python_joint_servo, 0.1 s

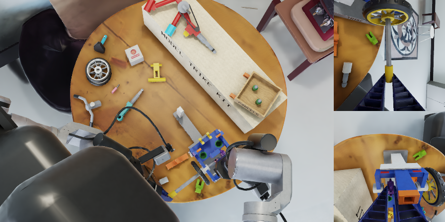R joints -35 -25 43 -77 -41 73 47, 329 -98 128, 0 10 -100, -100 10 1, 13. L joints 1 23 -57 -86 41 17 63, 140 -70 106, 27 -71 -65, -10 -69 72, 15. Camera 166 -33 1312, 11 12 -99, 74 -67 0
right.servo_j([-0.615, -0.431, 0.758, -1.347, -0.717, 1.270, 0.813])
right.gripper.move(0.013)
left.servo_j([0.019, 0.410, -0.995, -1.507, 0.707, 0.289, 1.099])
left.gripper.move(0.015)

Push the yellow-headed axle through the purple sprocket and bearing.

right.gripper.move(0.000)
left.servo_j([0.020, 0.411, -0.977, -1.536, 0.705, 0.340, 1.080])
left.gripper.move(0.000)
